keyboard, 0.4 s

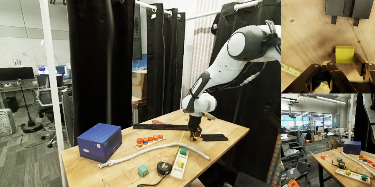R 338 517 813, 0 100 -1, 9 -1 -100, 31. Camera 532, -1 24 97, 100 2 0

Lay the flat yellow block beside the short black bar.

> x13
